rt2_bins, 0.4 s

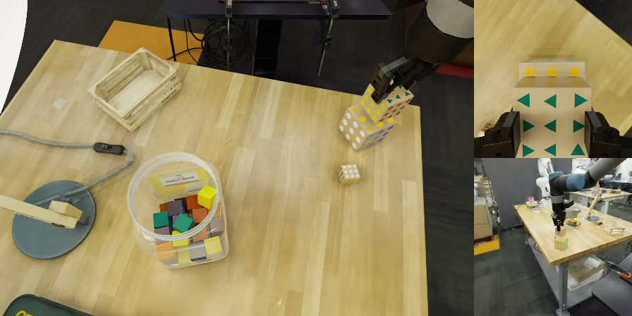R 529 155 150, -8 -3 -100, -40 91 1, 41. Camera 865 -112 557, -45 0 -89, 1 100 0

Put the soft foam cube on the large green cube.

0 126 127 120 128 128 128 251
